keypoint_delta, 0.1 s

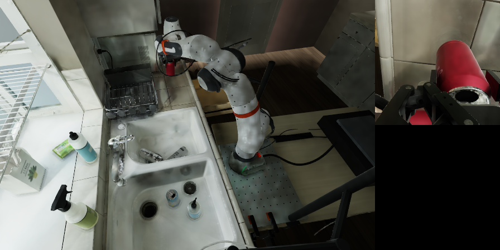R -120 773 1143, -9 98 18, -94 -2 -33, 66. Camera 900, 0 78 62, 100 0 0

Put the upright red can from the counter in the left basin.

R505492496506499497505503498
